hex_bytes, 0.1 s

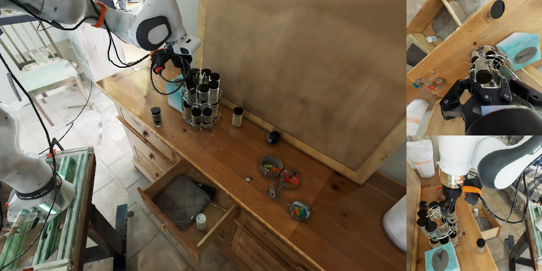R -47 513 738, 25 97 5, -22 0 97, 60. Camera 736, 0 74 68, 100 0 0

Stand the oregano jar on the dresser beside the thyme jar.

7F48088128008008004FD
